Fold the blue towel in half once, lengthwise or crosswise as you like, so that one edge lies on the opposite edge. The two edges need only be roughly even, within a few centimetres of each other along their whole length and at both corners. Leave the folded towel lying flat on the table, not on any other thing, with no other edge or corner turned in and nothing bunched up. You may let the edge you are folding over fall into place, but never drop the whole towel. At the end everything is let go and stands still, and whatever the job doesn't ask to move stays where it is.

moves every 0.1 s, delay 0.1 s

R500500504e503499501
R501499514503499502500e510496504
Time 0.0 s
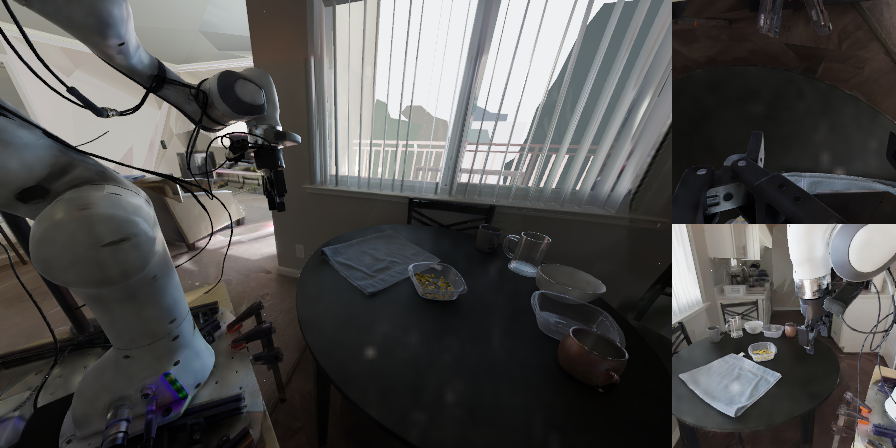C524 R455552392511596476452527584089e385451311

R504499530506498504500e522492510
R507498550511497506500e536487517
R511499568514496509500e551484528
R517502583516497512500e564484539
R525508593517498513500e573486553
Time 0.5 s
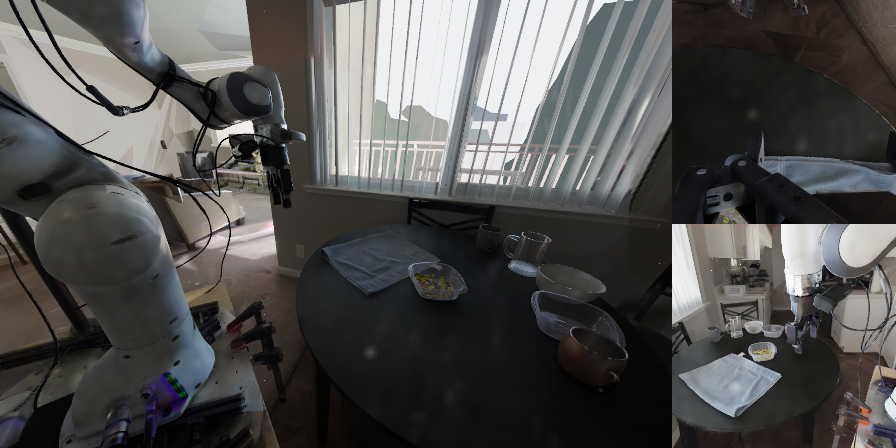C524 R457551403509599486449516584089e393448315

R535516600516499512500e579492565
R546527603515501510500e580501577
R556539603514502507500e577512586
R565551600512503503500e570523593
R572561593510504499500e561534597
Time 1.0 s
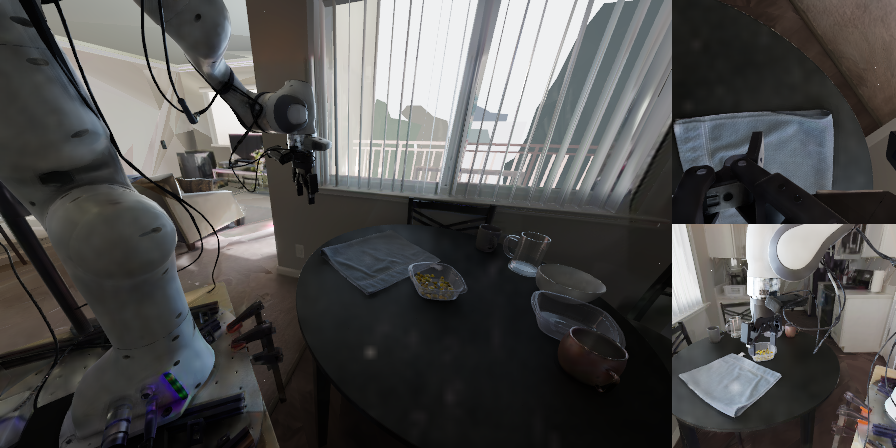C524 R471558436500600508449493586089e417447335

R576567586508504495500e550544597
R577569578506503490500e538553594
R576567570505501486500e526558589
R572561562504499484500e516561581
R566553555503498482500e508561571
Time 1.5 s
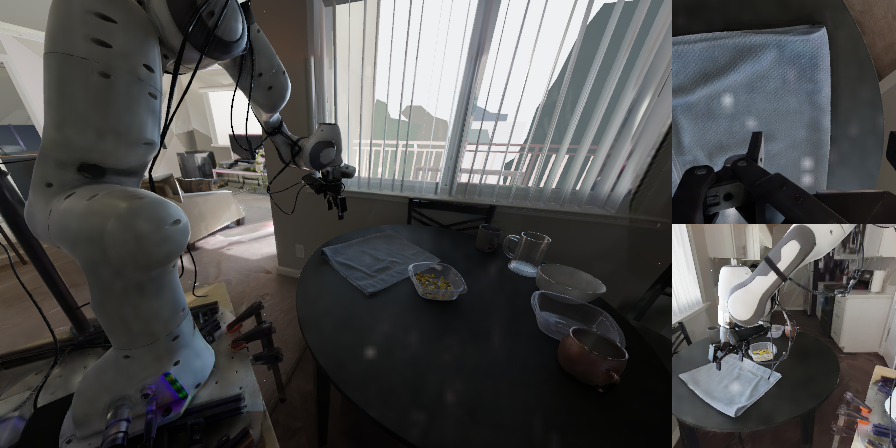C524 R498583461510598516453490588089e433461365

R558543549502496482500e502558560
R548532543502495483500e498552549
R537522536501495486500e496543538
R527512528501496490500e496531526
R518504520501497493500e498519515
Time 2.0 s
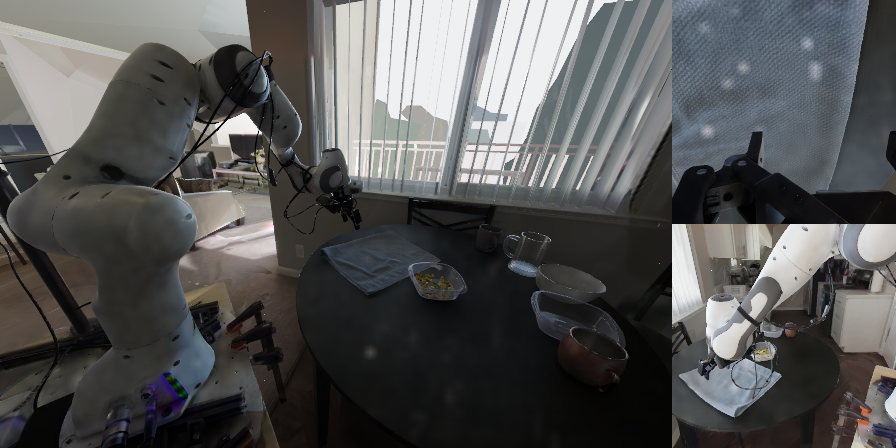C524 R515599473528594518449499586089e434478384

R512499514502498496500
R508496509502499498500
R507495507
R506496506
R505496505
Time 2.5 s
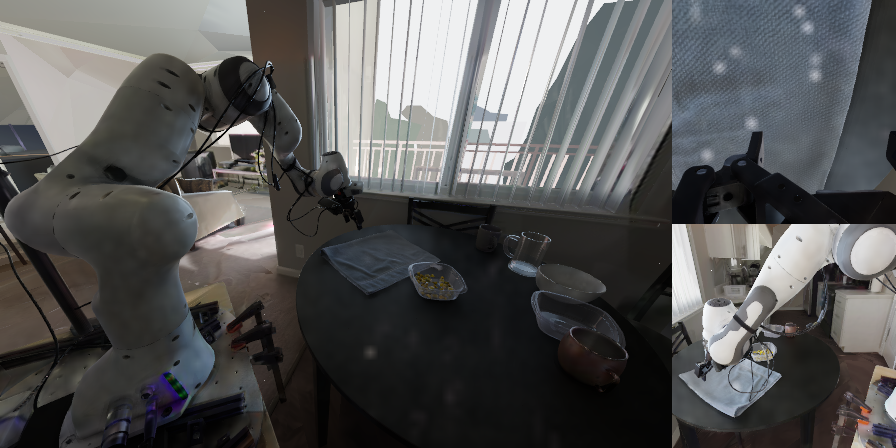C524 R517600476531593519448500585089e434481386

R504498505
R503500503
R502501502
hold
hold
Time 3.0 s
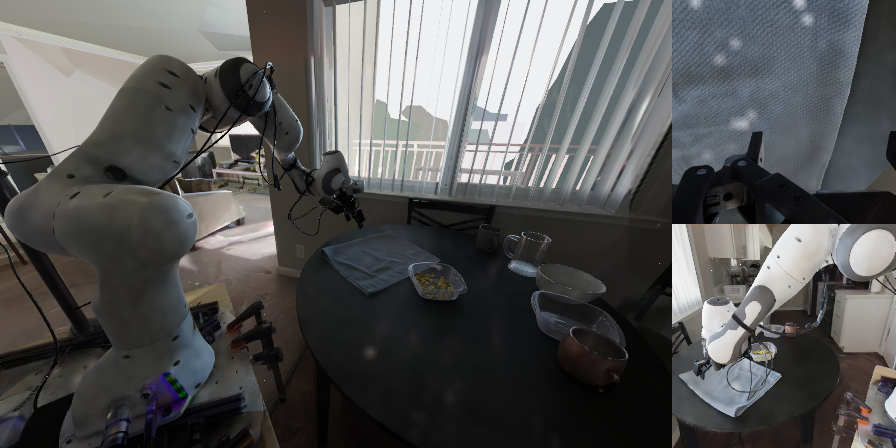C524 R519599477531593520448500585089e434482387

hold
hold
hold
R498510510499500500461
R497521520499500500461
R497522521499500500464
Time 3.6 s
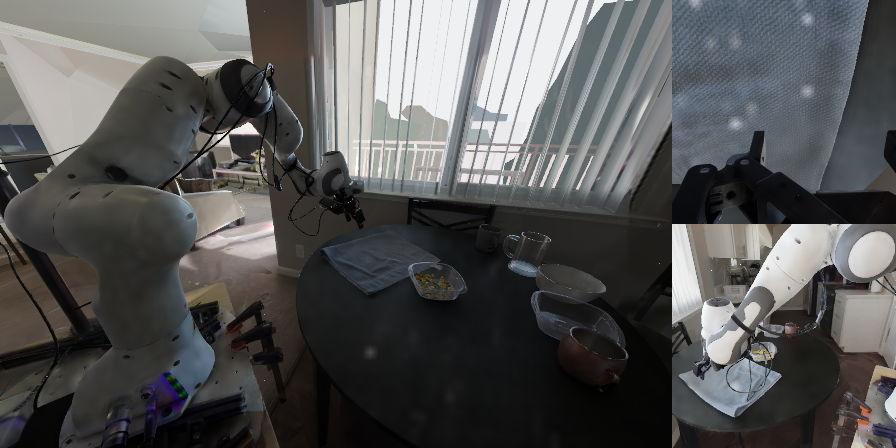C524 R519600478532593520447500585081e435483388

R495531525499501500475
R495535528499502501485
R496529524500502501495
R496531522
R497531520500503501500
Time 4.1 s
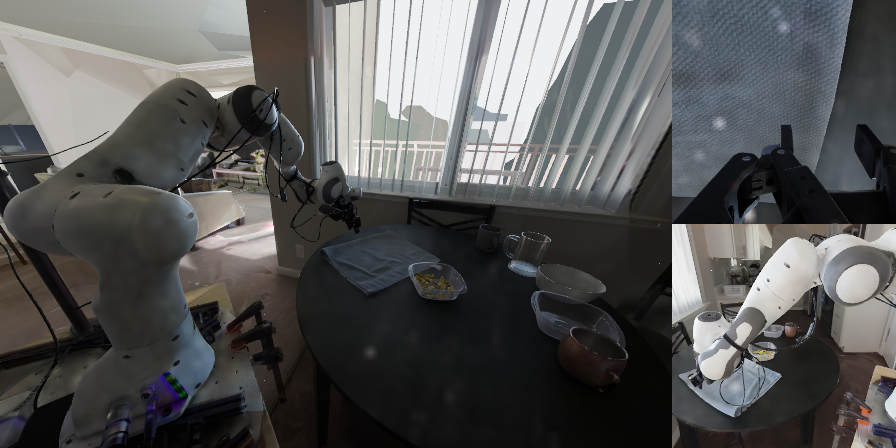C524 R518610486533592520446501584050e435493393

R497530518500503502500
R498522514500503502500
R498520511500503502500
R498517508499503502500
R499516506499503502500
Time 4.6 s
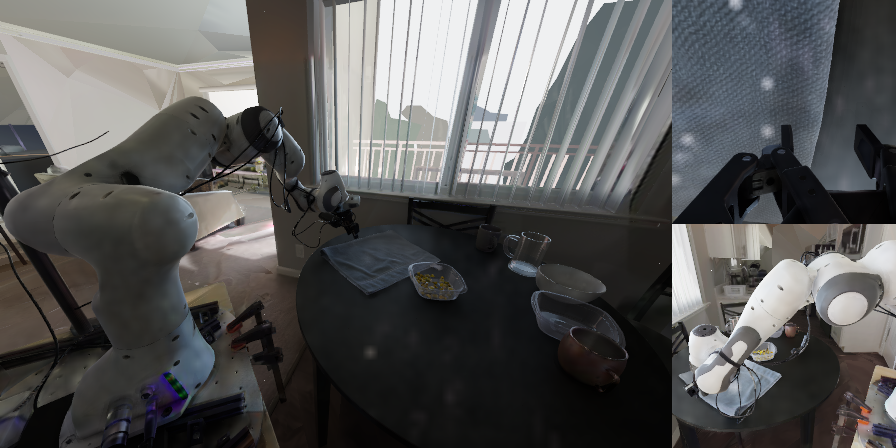C524 R517619491534592520446501584050e436503397

R499514505499503502500
R499513504500503503500
R499509502500503503500
R500508501500503503500
R499508501500503503500
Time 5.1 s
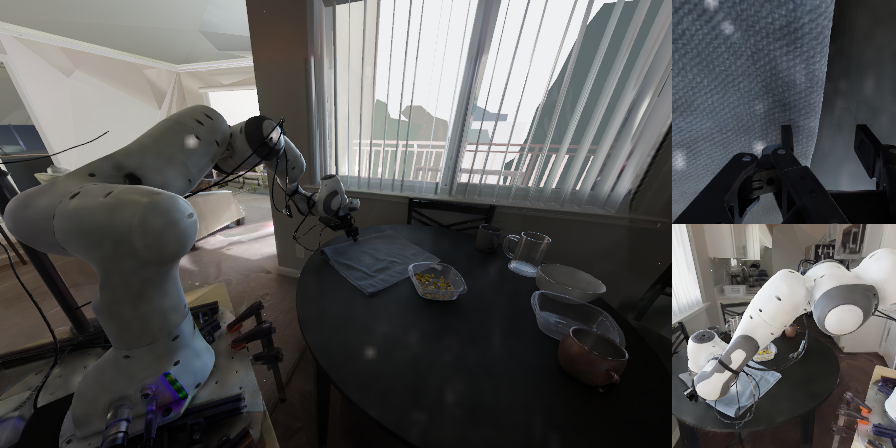C524 R517623493534592520446501584050e436507398

R499510501500502503500
R498509501500502503500
R498507501500502502500
R498505501500502502500
R498505500500503502500
